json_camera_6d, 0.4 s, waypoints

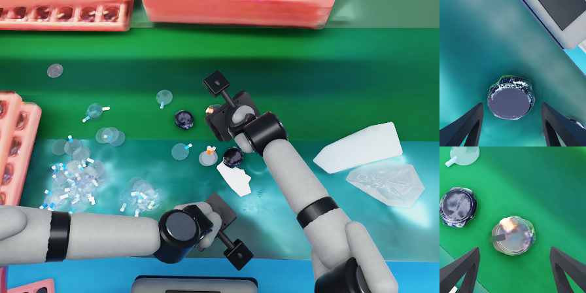R 5 -81 817, -37 -19 91, 77 -61 19, 67. L -22 176 748, 2 32 95, -73 65 -21, 55. Camera 794, -2 -32 -95
{"right": {"position": [0.005, -0.081, 0.817], "rotation": [-0.518, -0.770, -0.373, 0.770, -0.609, 0.188], "gripper": 0.067}, "left": {"position": [-0.022, 0.176, 0.748], "rotation": [0.685, 0.685, -0.247, -0.728, 0.652, -0.210], "gripper": 0.055}}

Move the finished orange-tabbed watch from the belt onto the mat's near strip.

{"right": {"position": [-0.002, -0.086, 0.826], "rotation": [-0.517, -0.771, -0.372, 0.770, -0.609, 0.190], "gripper": 0.069}, "left": {"position": [-0.022, 0.175, 0.748], "rotation": [0.685, 0.686, -0.246, -0.728, 0.653, -0.207], "gripper": 0.056}}
